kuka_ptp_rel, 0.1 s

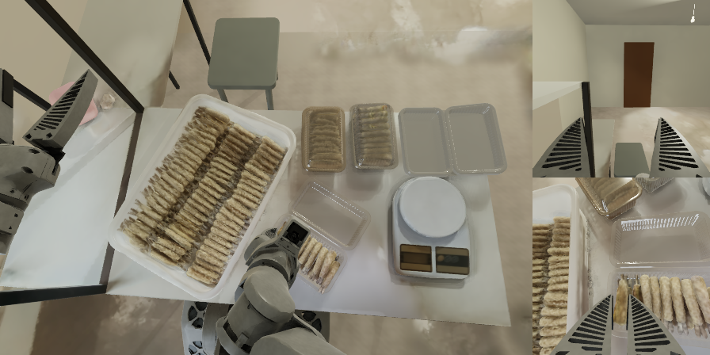R joints 9 -34 -122 -109 163 26 -55, 312 -93 51, 38 -2 -93, -49 -85 -18, 23. L joints 67 0 0 -133 0 67 0, 468 232 426, 99 0 -11, 0 -100 0, 119. Base. Camera 240 -123 755, 29 10 -95, 8 -99 -8

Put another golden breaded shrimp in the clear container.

R: PTP_REL {A1 0.19, A2 -0.09, A3 0.01, A4 -0.08, A5 0.07, A6 0.01, A7 -0.08}
R: GRIP(25.0)
L: GRIP(119.3)
